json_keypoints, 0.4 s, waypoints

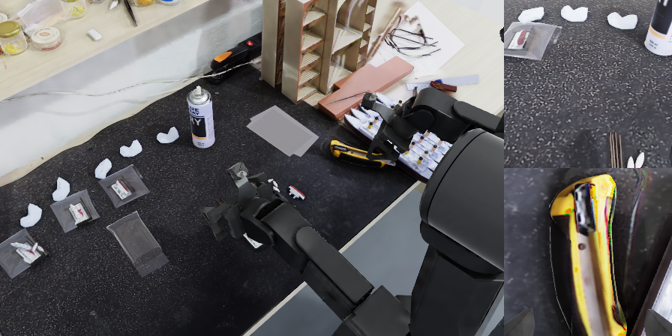R 333 -141 59, 45 16 -88, 33 -94 0, 64. L 438 223 95, 92 -1 -40, -1 -100 0, 99. Camera -66 626 920, 48 -45 -75, -69 -72 0
{"right": {"points": [279.4, -159.9, 165.2, 318.7, -101.4, 59.3, 346.9, -180.7, 59.5]}, "left": {"points": [328.2, 225.0, 143.0, 437.5, 164.0, 95.4, 439.1, 282.9, 95.4]}}

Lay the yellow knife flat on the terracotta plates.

{"right": {"points": [307.6, -138.5, 151.3, 346.4, -82.7, 43.8, 369.2, -164.2, 43.0]}}
